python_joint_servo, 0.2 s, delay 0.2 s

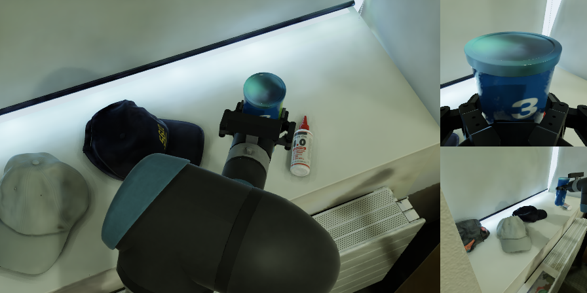R joints -225 -55 124 -228 -81 -4, 583 -333 192, 77 -54 -34, -57 -82 0, 73. Camera 20 -19 1107, 48 -19 -85, -37 -93 0
arm.servo_j([-3.921, -0.965, 2.160, -3.982, -1.410, -0.062])
arm.gripper.move(0.073)

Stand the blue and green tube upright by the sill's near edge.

arm.servo_j([-3.732, -0.977, 2.483, -4.297, -1.508, -0.028])
arm.gripper.move(0.033)
